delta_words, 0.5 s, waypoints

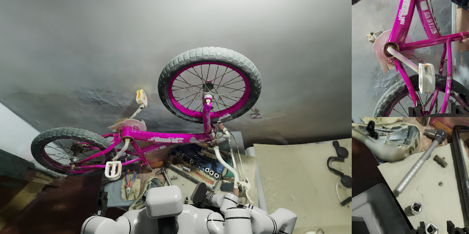R 95 1330 178, -36 91 19, 48 1 88, 40. L -336 1085 163, -7 26 96, 2 97 -26, 50. Camera 1398, -1 89 45, 100 1 0

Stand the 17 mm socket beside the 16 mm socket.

R right 76 up 7 away 113 tipaway 2 cw 21 tipleft 2 open 1 L right 0 close 1
